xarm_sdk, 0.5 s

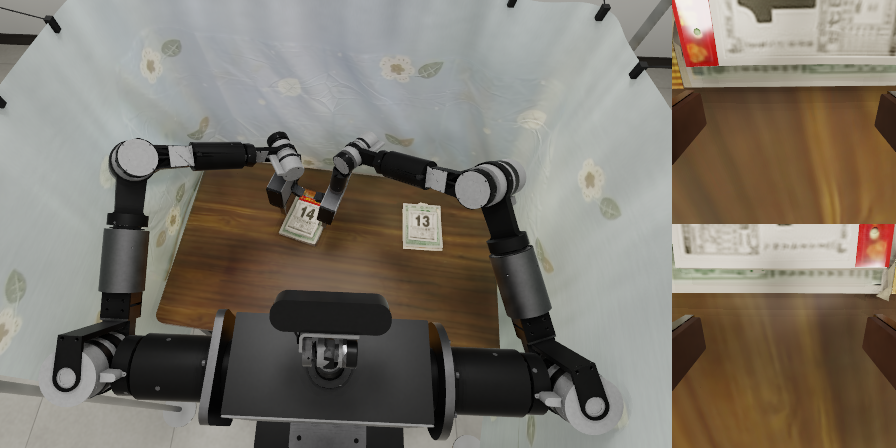R 500 30 86, 4 13 -99, 95 -31 0, 70. L 543 157 83, -1 0 -100, -95 32 1, 74. Camera -92 -7 1182, 45 1 -89, 4 -100 1
right.set_servo_cartesian([500.0, 29.8, 86.1, 179.9, -8.1, 72.2])
right.set_gripper_position(804)
left.set_servo_cartesian([542.6, 157.4, 83.4, 179.6, 0.0, -108.4])
left.set_gripper_position(846)

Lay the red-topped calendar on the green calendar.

right.set_servo_cartesian([500.7, 15.8, 113.5, 179.9, -8.0, 72.0])
right.set_gripper_position(805)
left.set_servo_cartesian([543.2, 143.7, 111.0, 179.7, 0.0, -108.5])
left.set_gripper_position(850)
